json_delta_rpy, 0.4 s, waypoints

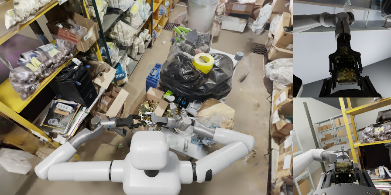R 273 48 340, 1 95 30, 98 5 -18, 39. L 266 64 316, 5 -99 10, 98 3 -19, 40. Camera -159 11 1185, 56 2 -83, 1 -100 -1

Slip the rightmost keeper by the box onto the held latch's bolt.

{"right": {"position": {"x": 0.6, "y": 0.1, "z": 1.0}, "rotation": {"roll": -8.8, "pitch": -0.8, "yaw": 1.4}, "grip": 0.00}, "left": {"position": {"x": 2.1, "y": 3.4, "z": 2.5}, "rotation": {"roll": 5.7, "pitch": 0.0, "yaw": -0.7}, "grip": 0.00}}
